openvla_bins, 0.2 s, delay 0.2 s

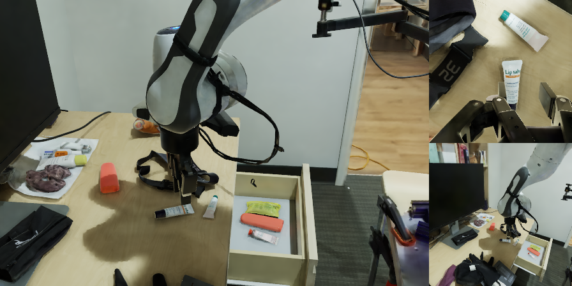R -67 104 943, 0 87 50, 35 47 -81, 42. Camera 631, 0 -86 -51

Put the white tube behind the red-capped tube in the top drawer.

125 129 127 127 127 126 122
